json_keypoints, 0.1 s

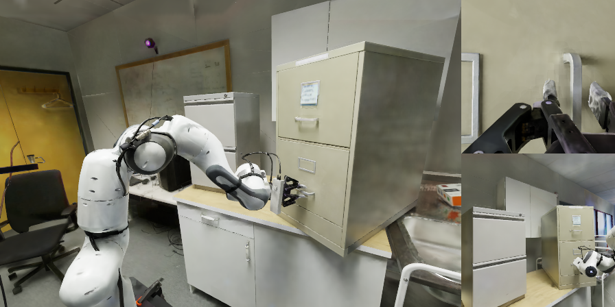R 658 -373 222, 70 -70 -15, -14 7 -99, 39. Camera -168 -561 608, 80 54 -24, 55 -83 -5
{"arm": {"points": [574.2, -289.1, 240.2, 661.9, -375.4, 251.3, 653.6, -371.1, 193.0]}}

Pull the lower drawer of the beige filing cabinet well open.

{"arm": {"points": [575.9, -290.5, 238.8, 663.7, -377.1, 247.5, 654.4, -372.2, 189.3]}}
